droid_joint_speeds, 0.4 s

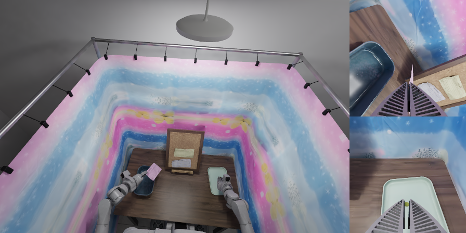R joints -89 -30 2 -121 47 -53 -24, 511 -303 112, 69 -1 -72, -1 -100 0, 8. L joints 104 27 -33 -127 -125 44 47, 443 295 241, 70 -32 -64, 44 -51 74, 1. Camera -47 70 1460, 66 4 -75, 9 -100 3

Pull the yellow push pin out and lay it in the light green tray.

[0.02, -0.04, -0.09, 0.24, -0.09, 0.16, 0.13, 0.95, 0.22, 0.02, 0.00, -0.04, -0.06, -0.42, 0.13, 1.00]
